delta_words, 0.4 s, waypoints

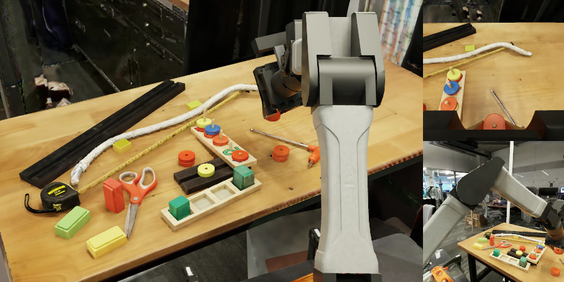R 134 570 940, -28 66 70, 91 -5 41, 33. Camera 669, 0 57 83, 100 0 0

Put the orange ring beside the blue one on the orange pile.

R right 23 down 57 near 30 tipnear 4 ccw 5 close 5
